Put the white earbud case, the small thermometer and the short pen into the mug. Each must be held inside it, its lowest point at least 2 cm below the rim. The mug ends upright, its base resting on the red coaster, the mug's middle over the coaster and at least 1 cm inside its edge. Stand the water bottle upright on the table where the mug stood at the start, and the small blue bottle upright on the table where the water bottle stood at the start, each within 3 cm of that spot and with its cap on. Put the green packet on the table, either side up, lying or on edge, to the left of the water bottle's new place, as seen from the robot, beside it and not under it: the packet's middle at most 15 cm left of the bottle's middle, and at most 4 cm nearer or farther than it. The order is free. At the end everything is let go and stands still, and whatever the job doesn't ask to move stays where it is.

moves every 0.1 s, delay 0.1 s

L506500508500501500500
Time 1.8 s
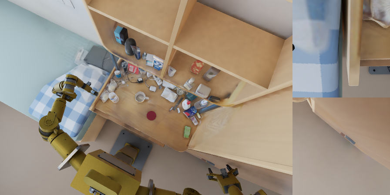C578 R610770202514596523596481522092e640720152 L393841333503600499589497455091e347793327

L513500515500504499500
L525501525501506499500e505484509
L533501533501507498500e511480512
L539500537502508498494
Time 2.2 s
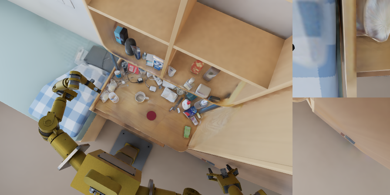C578 R610769202514596523596481522092e640720152 L402842343504600500585496448091e351790329

L548501533502509498494
L557501523502511498491
L560501515501512497495
L562501504501513497493
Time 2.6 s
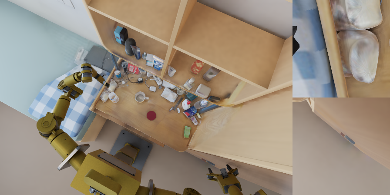C578 R610769202514596523596481522092e640720152 L423843354508600501577495436082e364786332

L562501496502513497495
L563500486502514497493
L561501480502513497500
L560501476502513497494
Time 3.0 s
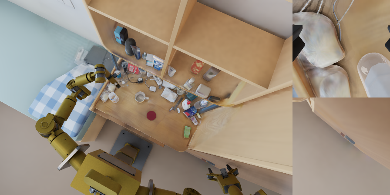C578 R610769202514596523596481522092e640720152 L450845350512599502563494423074e383783330

L559502474501513498500
L559501474501512498493
L559500474502512497495
L554500475502512497494
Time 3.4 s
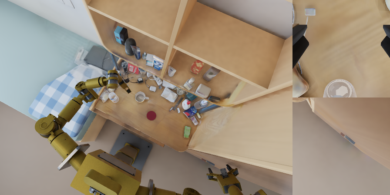C578 R610769202514596523596481522092e640720152 L471846342516599502551493414067e397780326

L550501477501511498500
L538500482501508498500
L527498486501506499500
L513498493501504500500
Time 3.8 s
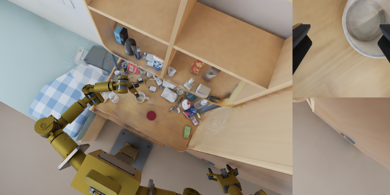C578 R610769202514596523596481522092e640720152 L487847335518598501541494409064e408778321

L506497496
L502498498
L502498498
L502498499
L501498499
L501499499
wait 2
L501507503500500500491
L501515508500500499491
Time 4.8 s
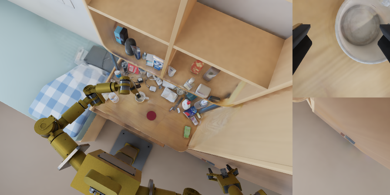C578 R610769202514596523596481522092e640720152 L488847335518598501540494409061e409777320

L500520505499500500475
L498522502499500501481
L499516500500500500488
L499512499
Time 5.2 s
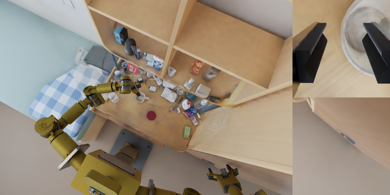C578 R610769202514596523596481522092e640720152 L488855336518598501540493408035e408780319

L499507500
L499503500
L500500500500500500465
L500500500500500500465
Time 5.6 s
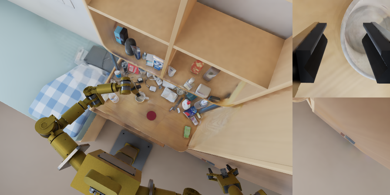C578 R610769202514596523596481522092e640720152 L488856336519598501540493408024e408781319

L500500500500500500477
L500500500500499500495
L500500500500500500495
L500500500500500500495
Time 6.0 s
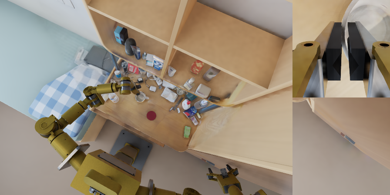C578 R610769202514596523596481522092e640720152 L488856336519598501540493409005e408781319

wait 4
L500491500
L500481500
L511479486
L520482471
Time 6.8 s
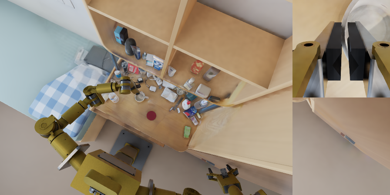C578 R610769202514596523596481522092e640720152 L490851333518598501541494409005e411779317

L527488457
L531493450
L532496446
L532496446
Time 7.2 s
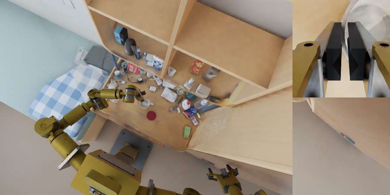C578 R610769202514596523596481522092e640720152 L502848313518598501541493409005e421776309

L530499451
L527501455
L517508471e513492485
L508515486e504497495
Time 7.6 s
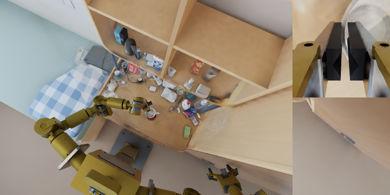C578 R610769202514596523596481522092e640720152 L511850298519598501539493408005e428775301

L500510501
L499503500
hold
hold
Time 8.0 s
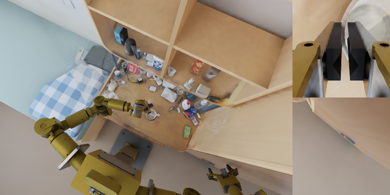C578 R610769202514596523596481522092e640720152 L511852299518598501540494408005e428775301

hold
L500504501
L501509501
L500510500
L499508500
L500504500e500495503
